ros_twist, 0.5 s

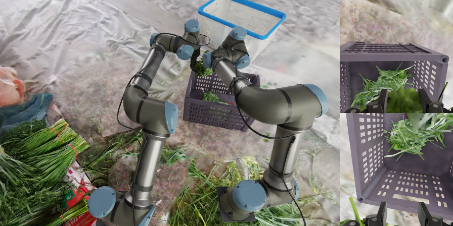R 750 -271 401, 24 19 -95, -96 21 -19, 45. L 769 -158 406, 17 -13 -98, 96 -21 19, 44. Camera -144 24 1237, 56 -1 -83, -4 -100 -1

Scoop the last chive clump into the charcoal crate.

right_twist: {linear: {x: 0.010, y: -0.015, z: -0.036}, angular: {x: 0.03, y: -0.01, z: 0.07}}
right_gripper: {position: 0.044}
left_twist: {linear: {x: 0.001, y: -0.013, z: -0.036}, angular: {x: 0.02, y: 0.00, z: 0.07}}
left_gripper: {position: 0.044}
